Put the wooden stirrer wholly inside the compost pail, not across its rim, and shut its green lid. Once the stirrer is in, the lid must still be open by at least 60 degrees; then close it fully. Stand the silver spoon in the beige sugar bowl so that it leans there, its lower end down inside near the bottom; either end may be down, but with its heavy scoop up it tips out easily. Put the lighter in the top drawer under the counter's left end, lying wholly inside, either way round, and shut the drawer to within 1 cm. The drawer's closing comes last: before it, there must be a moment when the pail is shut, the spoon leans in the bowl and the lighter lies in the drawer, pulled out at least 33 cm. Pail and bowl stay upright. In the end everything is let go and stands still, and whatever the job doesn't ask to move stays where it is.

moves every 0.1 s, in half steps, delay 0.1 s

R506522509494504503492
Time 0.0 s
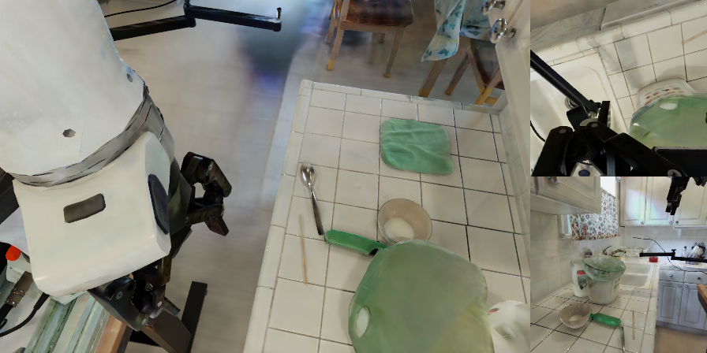C556 R478593283519598493546497589088e357535339

R509544519489508504492
R517568530483512505480
R520582533477514506485
R519588531475516506488
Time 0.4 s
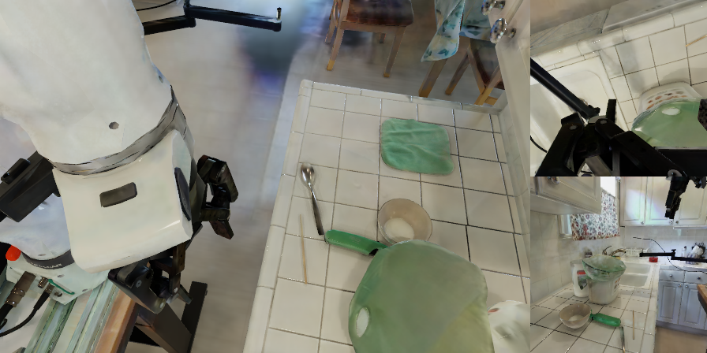C556 R480602289515598486550505586066e358534341

R513564518481514505500
R513562514481514505486
R516564513478514504486
R520574521476516504489
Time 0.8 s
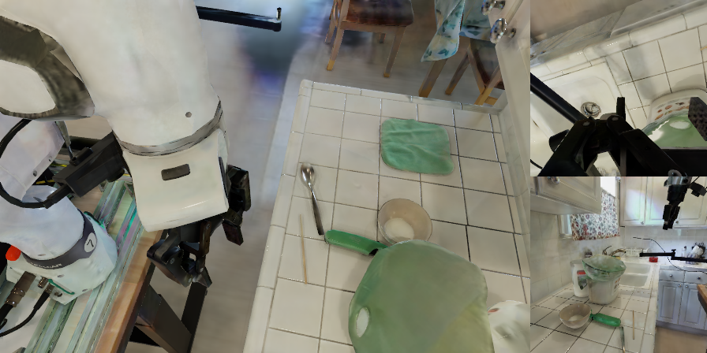C556 R482613294510597476555514582052e361533343

R517558515480512503500
R517562515480512503485
R519564517480514503485
R522574523477516506488
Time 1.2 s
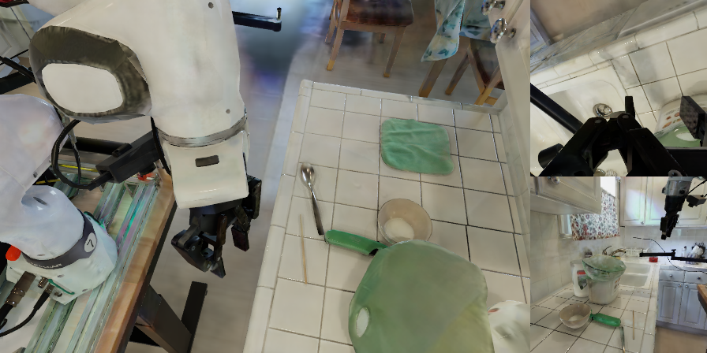C556 R484622298505594467559524577037e367531345

R519558515483512505500
R521562519483512505486
R525566518482512503486
R529576526478514504489
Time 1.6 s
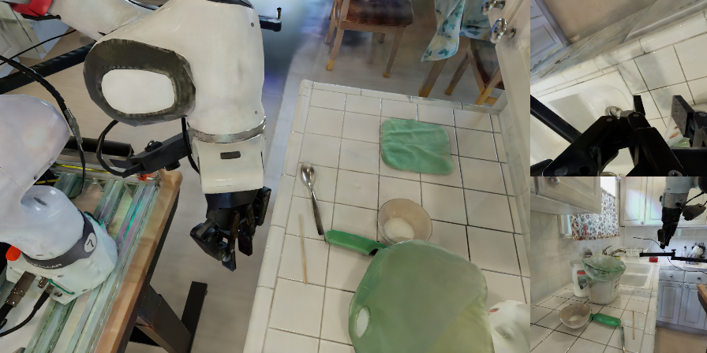C556 R485631301501591459562532572023e374529347

R526558520484512503500
R535558525484510501488
R547556528483510497488
R557562535481512495491
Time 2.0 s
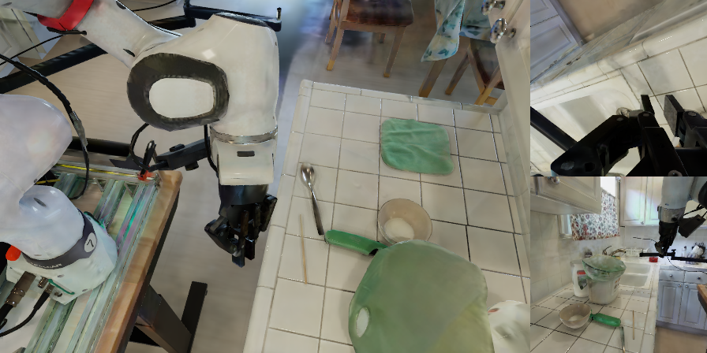C556 R487640305497586450565540565010e385526347

R548550530487510496500
R559548535489508494492
R571544535488508488492
R582548541485506484495
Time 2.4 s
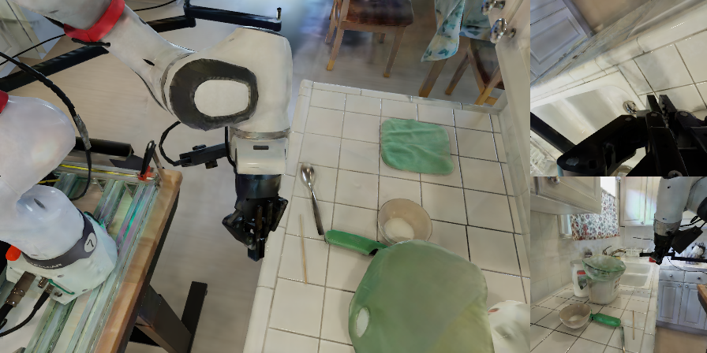C556 R493648309498581441569544558002e398524344

R565538534492506489500
R571534537494506487500
R581526533493504483500
R593524537490504475490
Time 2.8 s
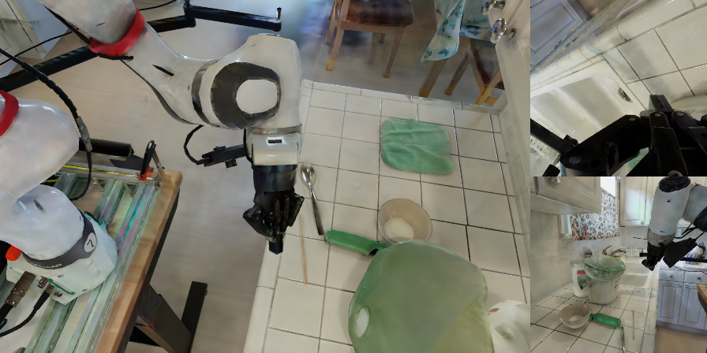C556 R503653314505577436572542555003e412524337

R570520531493504483497
R572518532495504481498
R583514533492502479500
R593512537489500473500
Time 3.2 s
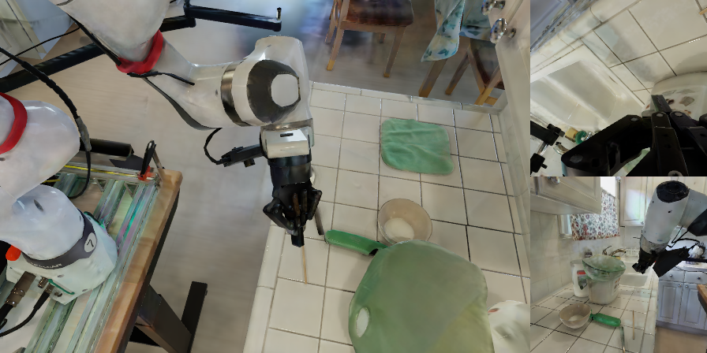C556 R513655318514573433576536554000e425526327

R598514542489498469500
R600518542489498469500
R595520537489500469500
R594520531488500467500
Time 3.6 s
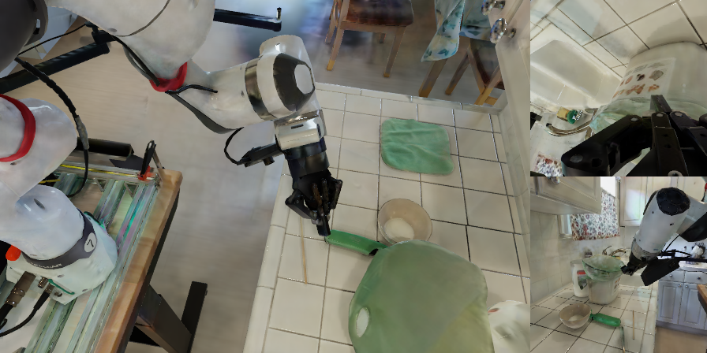C556 R528657325529564429580525555000e438532321

R590520525486500468500
R581518521487498470500
R571518512487498470500
R560514504489498469500
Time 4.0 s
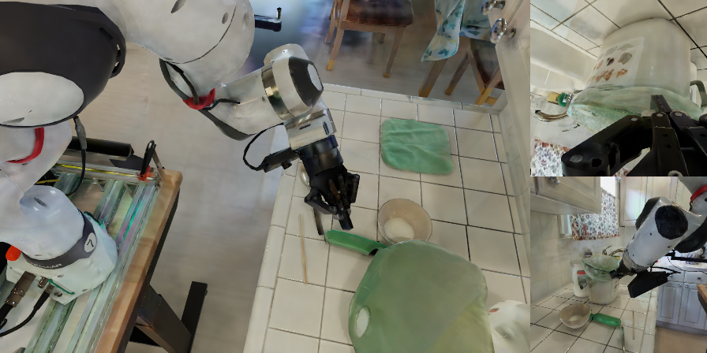C556 R537660328539556427581517556000e447538320

R551512500489498469500
R538506498490500475500
R527504493490500479500
R520500488492498479500
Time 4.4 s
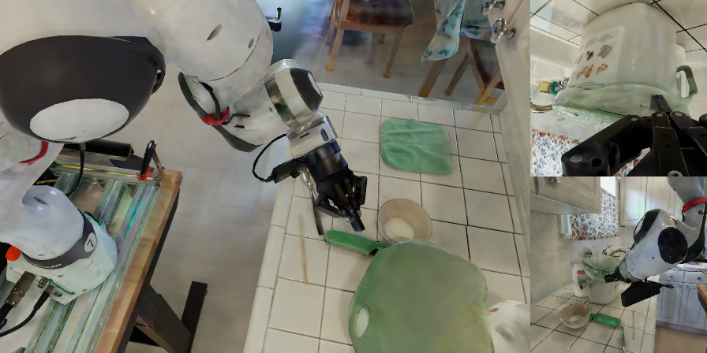C556 R543662328547547425582508556000e453543321

R518500485492498479500
R513500482490498479500
R509502480490498479500
R506500485491498481500
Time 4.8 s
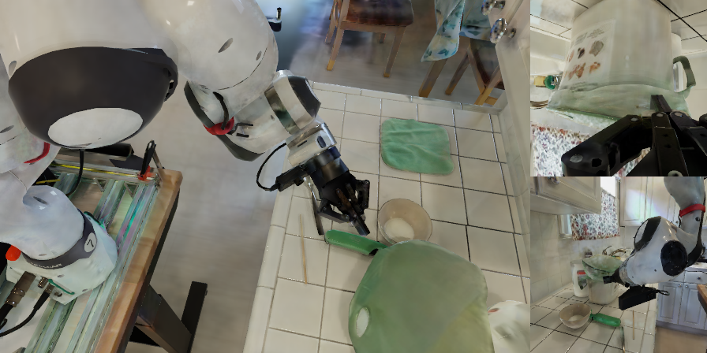C556 R545663325551541425582503557000e455544321

R502498489494498487500
R501494494494498491500
R501490496495498495500
R502488498495500495500
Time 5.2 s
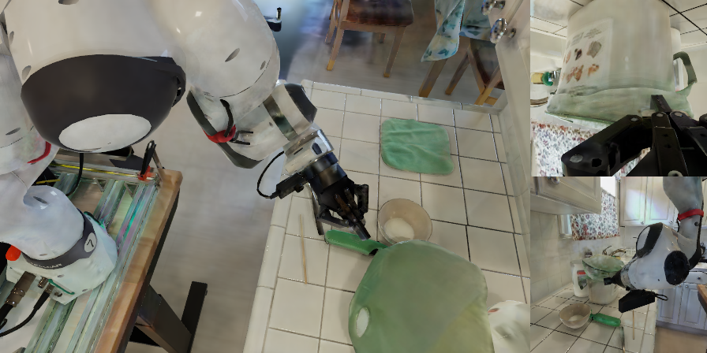C556 R545664325553539425582500558000e456546321

R500488498495500495500
R500490498
R500492498
R500494498
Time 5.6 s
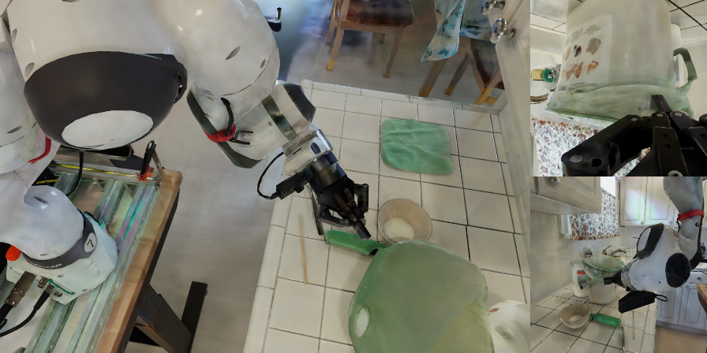C556 R545664325554536424582500558000e456546322

R500494498
R500496498
R500496498
R500496498
R500496500
hold
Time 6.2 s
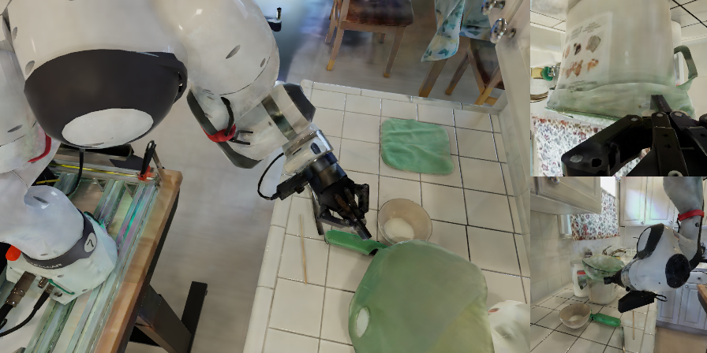C556 R545663324554536424582500558000e456546322

hold
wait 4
R505502491
R511502482498498498500
R519502466495498497500
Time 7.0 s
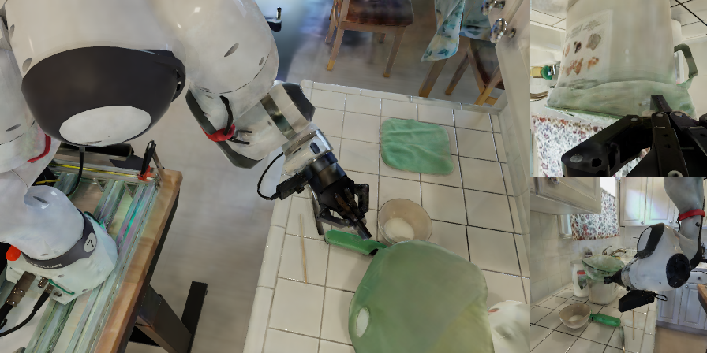C556 R546663323554534424582500558000e456545322

R525504457493498497500
R523504458
R522506464
R515496479
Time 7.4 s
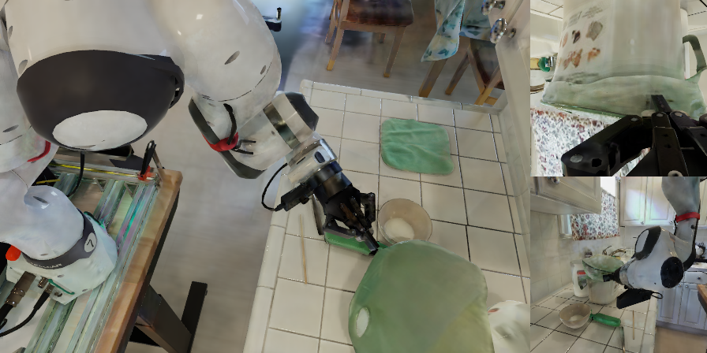C556 R548662317555531423581501558000e456545321

R509484490502498500500
R504472499
R500462500500496500500
R494454499496496501500e469472495
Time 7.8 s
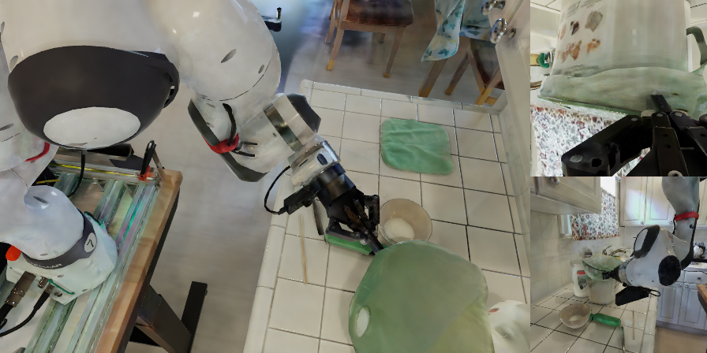C556 R549659316556530423581500559000e454544321

R491442497494498499500e465470496
R493436497492498499500
R495432493487498498500
R492454491490498502500
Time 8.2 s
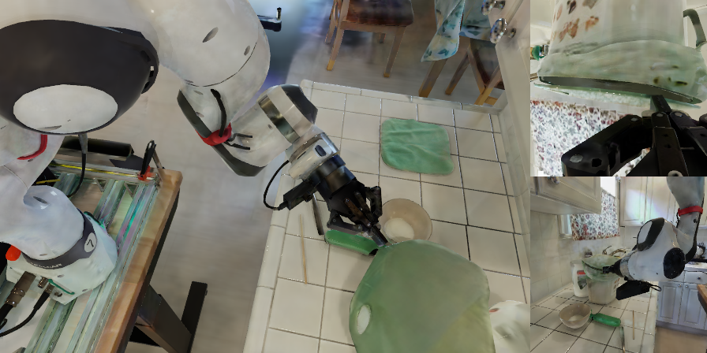C556 R549650317559525423579499561000e450540322

R491476493494500503500
R490514490501502506500
R490546488506504509500
R481546461506504509500
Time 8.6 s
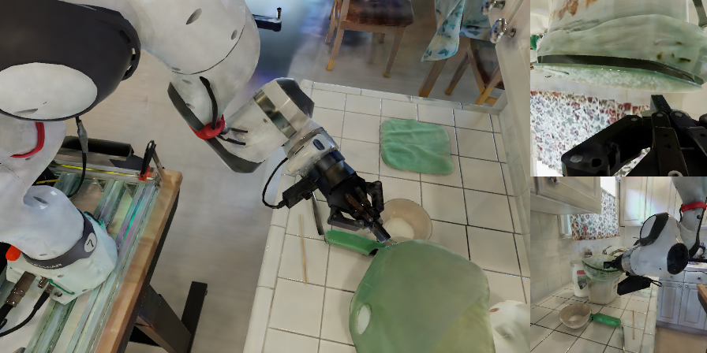C556 R548648316559524423579500561000e448539322

R475540437505504507500
R482530444505502505500
R479520435502500502500
R476510429
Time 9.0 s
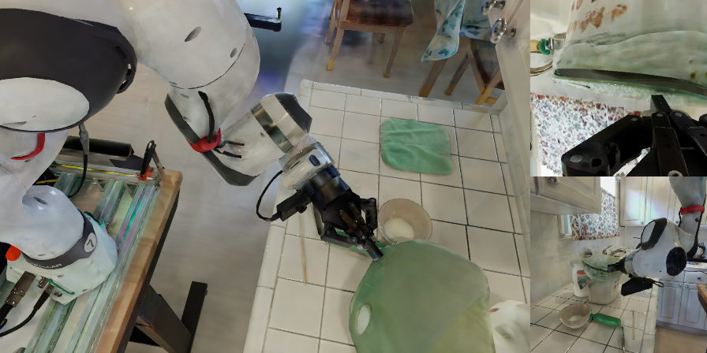C556 R544653307557525422581502559000e448538320

R479506447
R475502437500496500500
R472498432
R479500447
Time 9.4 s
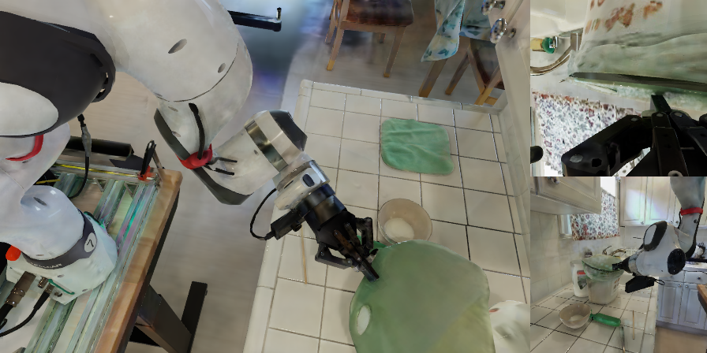C556 R541653297557524422580502560000e445537317

R473500438500498500500
R473498434500496498500
R479500449
R486484468500496498500
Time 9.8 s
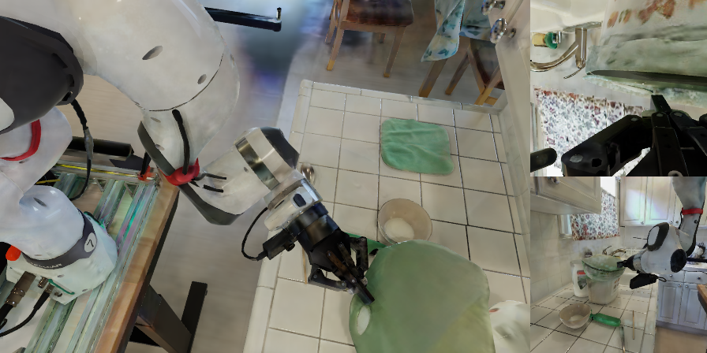C556 R537653288558522422580503560000e442535317

R496466487498496498500
R504446499495496497500
R507434503493494495500e457474511
R513424502489494496500e454474514
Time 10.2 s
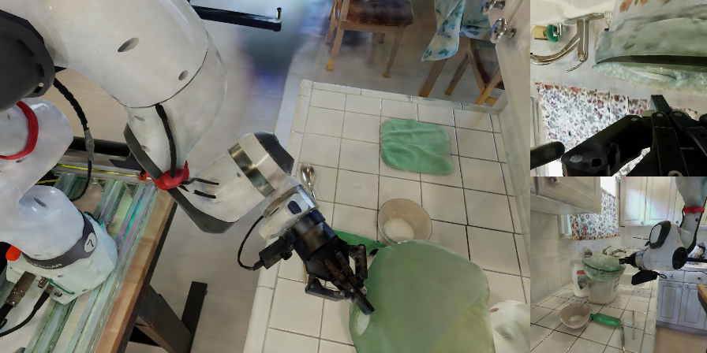C556 R537645286560518422579501561000e437532318

R516418499487494496500
R524414496483494497500
R530414495484494499500
R537418494484494499500
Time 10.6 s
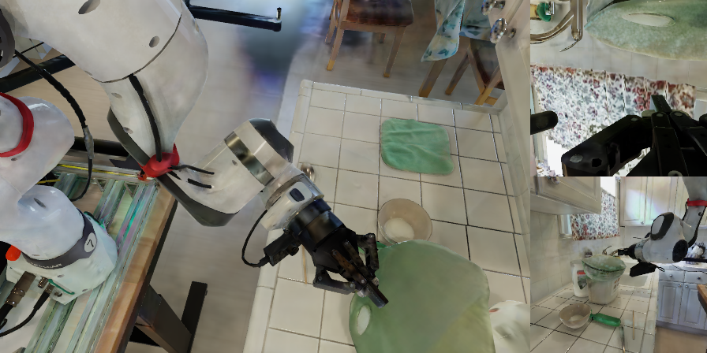C556 R540632286562509422578503562000e432529321

R545422492484494499500
R555428491486494498500
R563432487486496498500
R567440487487496498500
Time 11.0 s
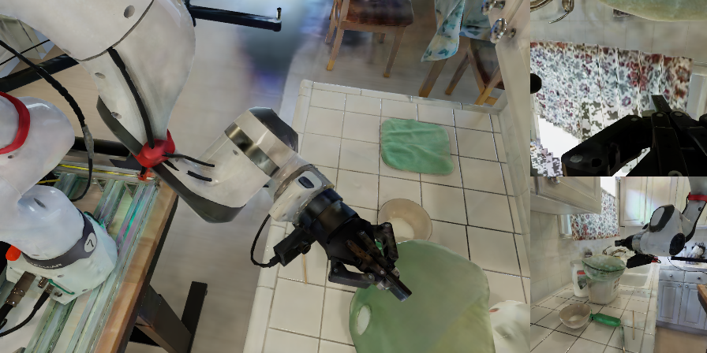C556 R546621285564501423576505564000e428527322

R566448485487498498500
R564460483488498500500
R560468484490500500500
R548486484492502501500
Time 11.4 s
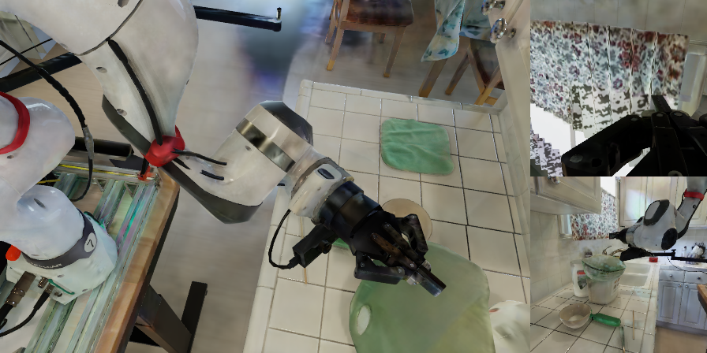C556 R552613284566496425575506566000e428527322

R536500488
R527510489
R523514490
R521512490
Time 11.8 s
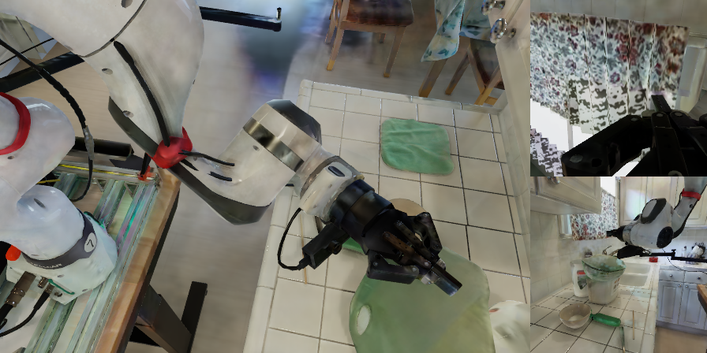C556 R554612284566495425575506565000e430528321

R521510490
R519510493
R513510494
R508506499
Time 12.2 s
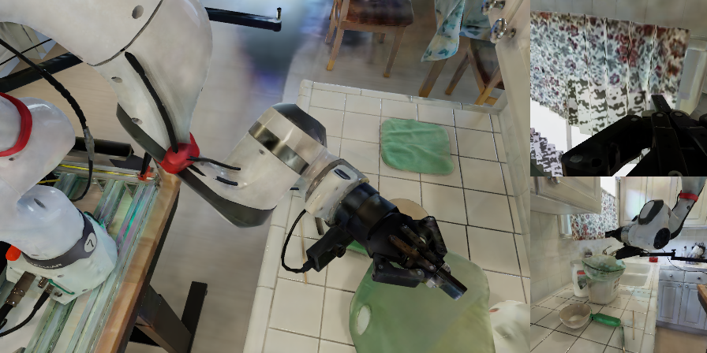C556 R556613282565495424576508564000e431529319

hold
R499498504
R497494505
R494496503
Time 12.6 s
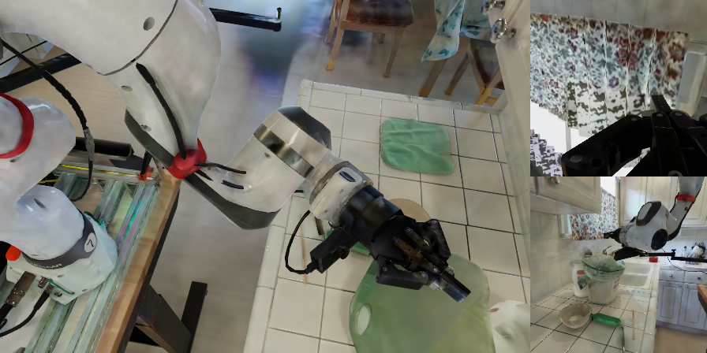C556 R557614282565495424576508564000e433530318

R494496501
R494496499
R494496499
R494496499
R494496499
R494496501
R494496501
R494498501
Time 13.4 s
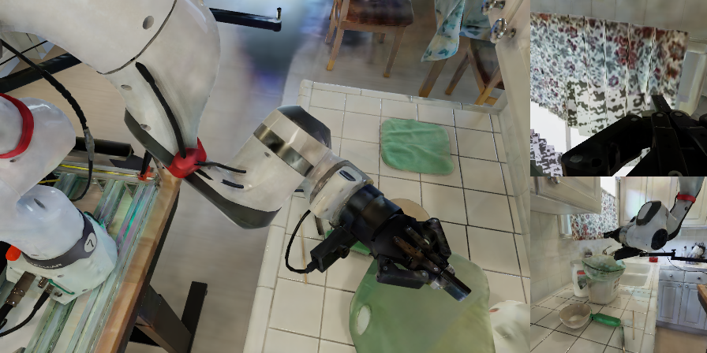C556 R557613282565495424576508564000e433529318

R494500501
R496502501
hold
hold
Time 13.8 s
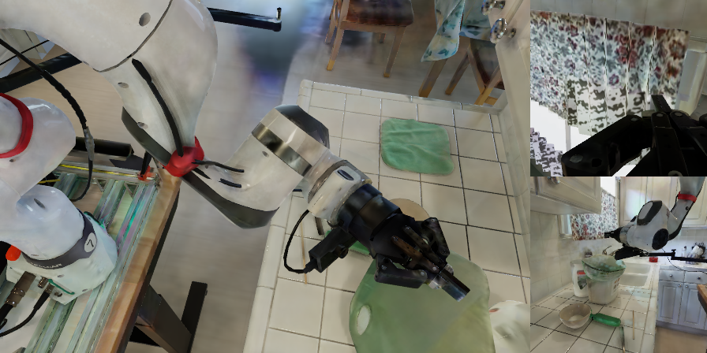C556 R556613282565494424576509564000e432529319

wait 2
R495518519507500503500
R490536536511500504500
R485554557515502508500
R485566569517502507500
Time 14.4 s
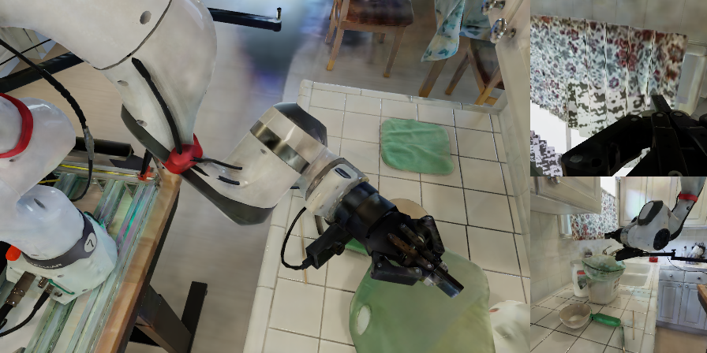C556 R554617287564499424576508564000e433529320

R486572575518502509500
R493558554513502506500
R494562550513502506500
R492568550515504506500
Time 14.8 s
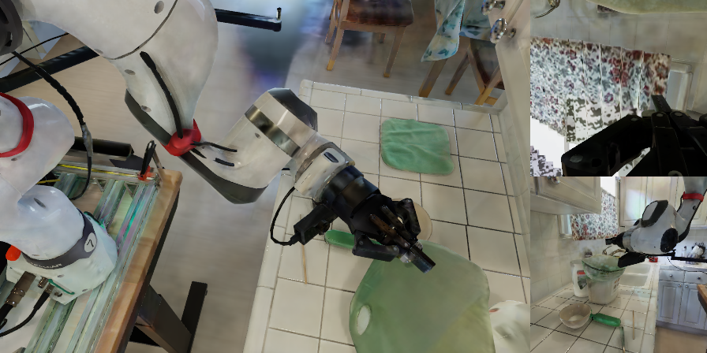C556 R552624296564507424576507565000e434530321

R490578559517504507500
R494562550515504506500
R494564550515504504500
R495568552517504503500
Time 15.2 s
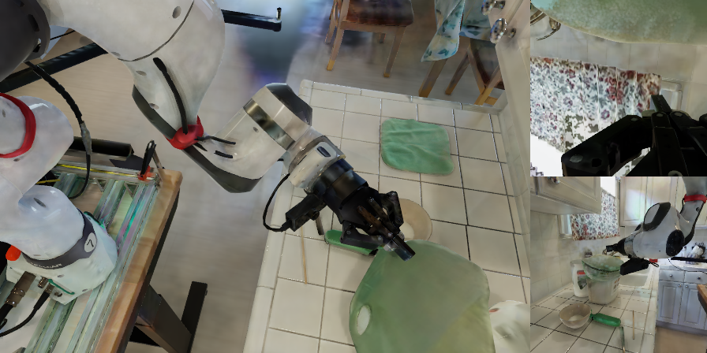C556 R549632303564514424576506565000e437531321

R494578558517504505500
R500562547515504504500
R502568546513506504500
R504574546513506504500
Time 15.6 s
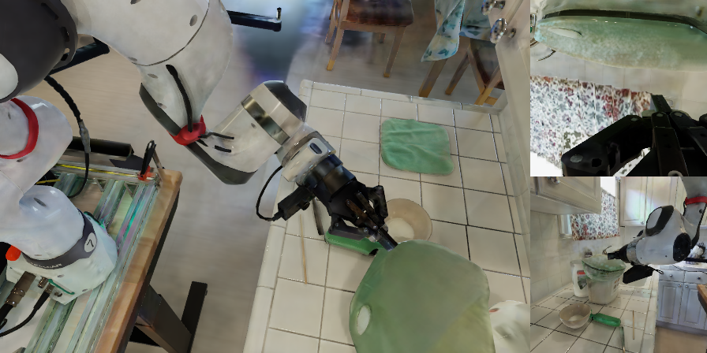C556 R547641310564521426575504566000e440533321

R504582550515506504500
R507570541513506502500
R508566535511508502500
R511560529508508501500
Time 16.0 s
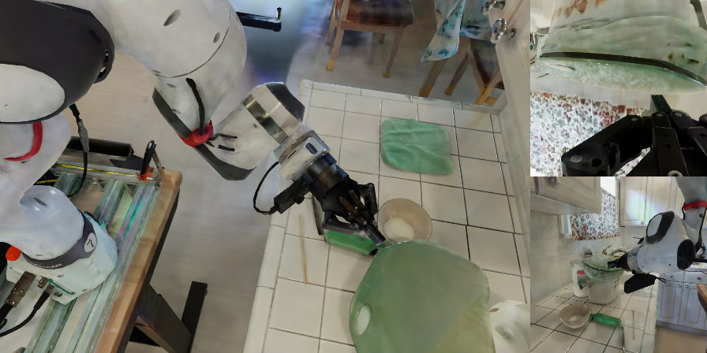C556 R546649316563527427575502566000e446537320

R511556527506508501500
R510552525506508501500
R510546521506508499500
R509540517504508499500
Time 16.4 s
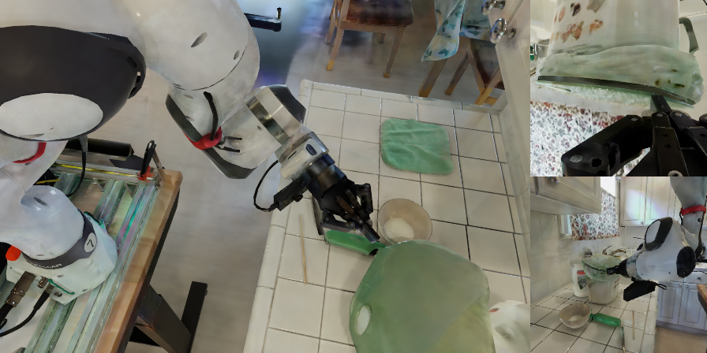C556 R546656320562529427576502565000e450541319

R510536512504506499500
R508534513504506499500
R508532511504506499500
R510530510502506500500
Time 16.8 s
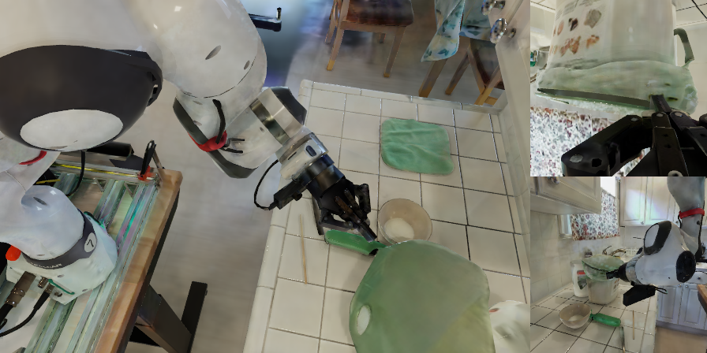C556 R546658321561531427576501565000e453543319

R510526509502506498500
R509520507502506498500e527528493
R509518503502506498500e525524494
R509516503
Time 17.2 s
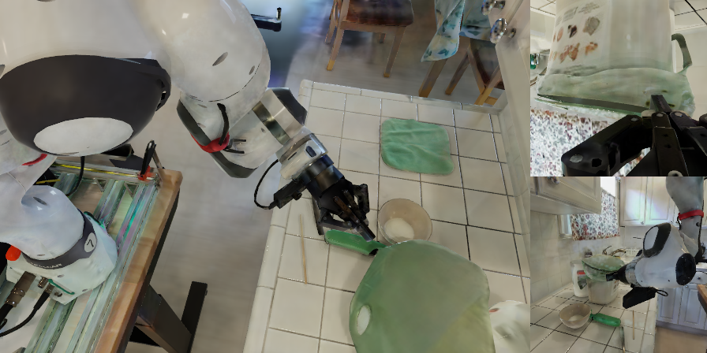C556 R546660322561531427577501564000e454544318

R511514502
R511512502
R509512505
R507510505
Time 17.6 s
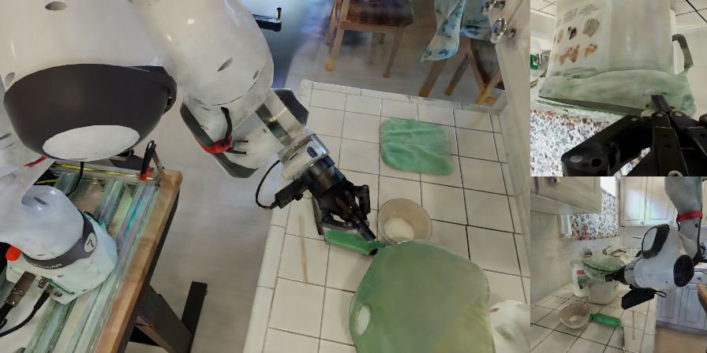C556 R547661322560531426578500563000e456545318

R503506504
hold
hold
R500494502
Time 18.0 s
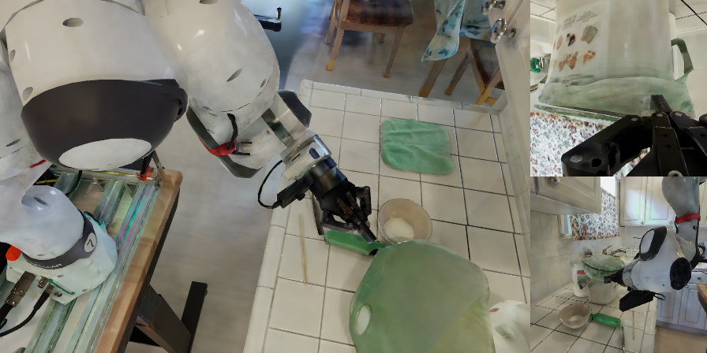C556 R547662323559532426578500562000e457547317

R500494500
R500496500
R500496498
R500496498
R500496498
R500496498
R500496498
R502496489
R507494483
R513496469
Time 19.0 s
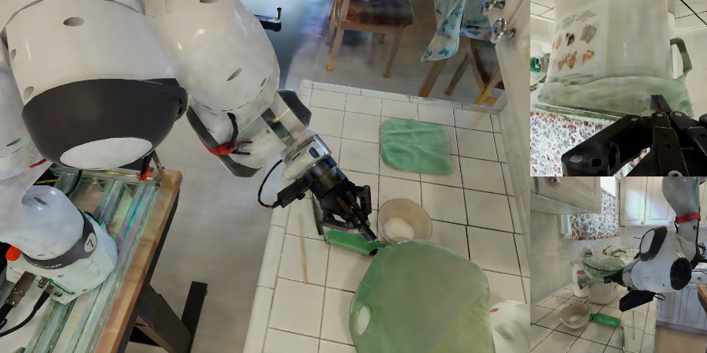C556 R547662322559531426578500562000e457547317

R518496460
R519500458
R520504460
R514508473
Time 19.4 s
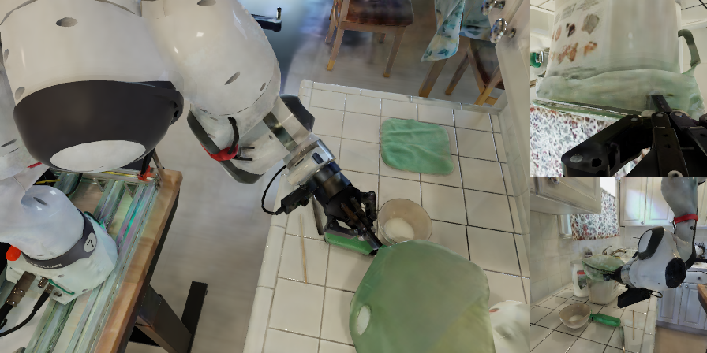C556 R549660316559529425579500562000e456546316

R510508486503498504500
R507498491503496504500
R507490493503496504500
R506480489
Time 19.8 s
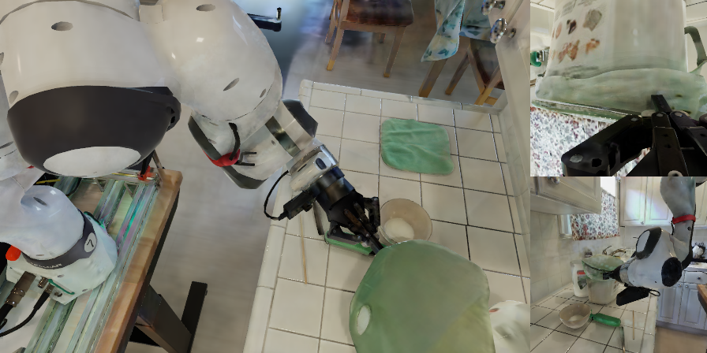C556 R550660315559528425579499562000e456546316

R506474485501496504500
R501466482498496502500e472474489
R499456480494496503500e466472492
R497444482490494502500
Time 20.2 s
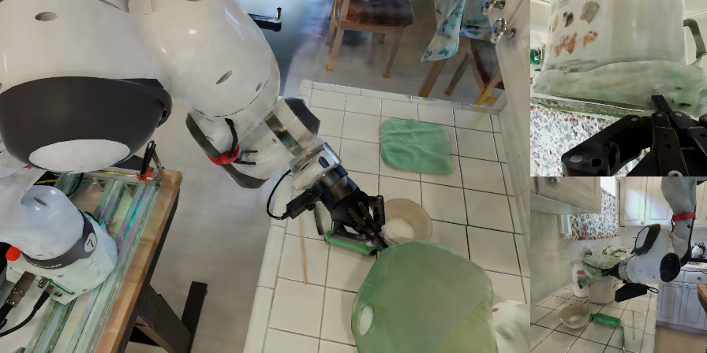C556 R551656314560527425579498562000e454544316

R495436485488494500500
R494448489490494500500
R492464491492494501500
R492478491494496503500
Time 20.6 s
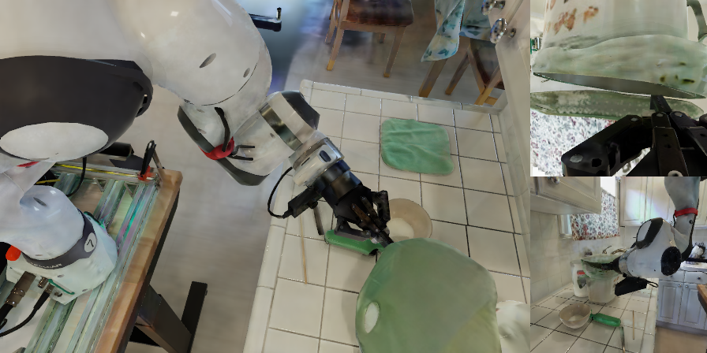C556 R552650313561524425578499563000e451541316

R492488489495496505500
R494492489497498505500
R494494491497498505500
R497494492
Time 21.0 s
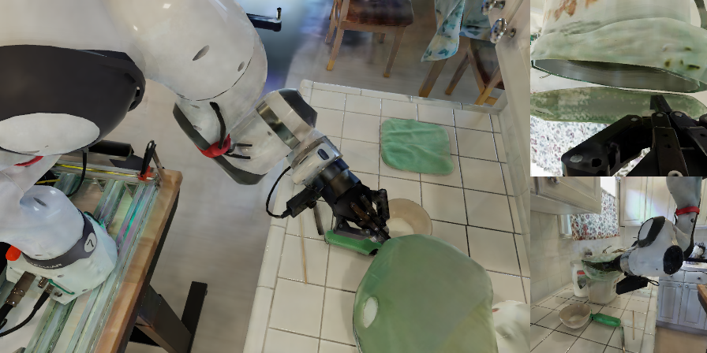C556 R551649312561523424578501563000e450540316

R499496496
hold
hold
hold
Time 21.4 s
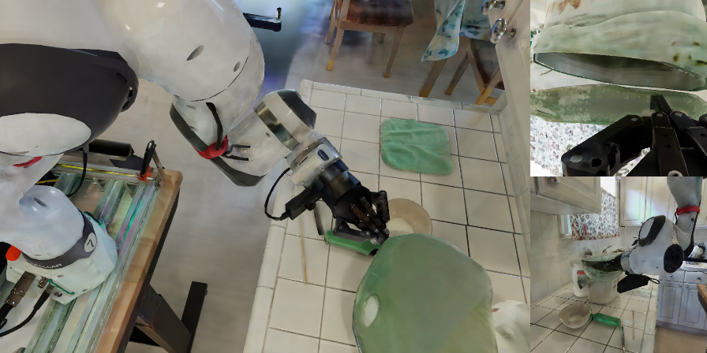C556 R551648312562523425577502564000e449540316

hold
hold
hold
hold
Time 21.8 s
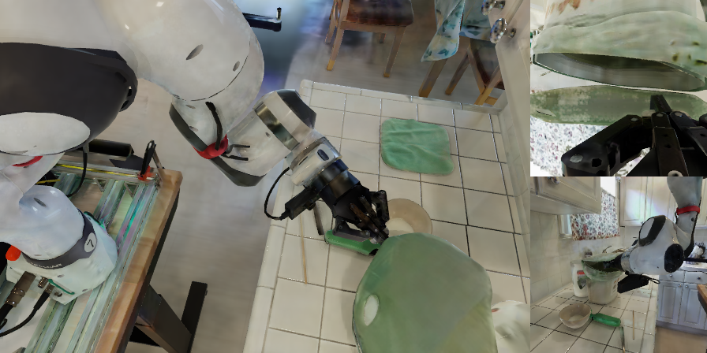C556 R551648312562523425577502564000e449540316

hold
R496520513504500501500
R490540526507500503500
R477538498505500503500
R468536465
R471530462
R468522441502500498500
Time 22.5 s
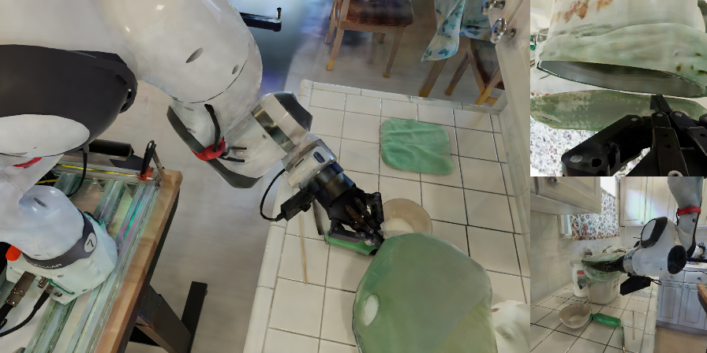C556 R547652309561525425577503564000e448539314

R466512429
R470508444
R465504439501500496500
R463500435499498494500
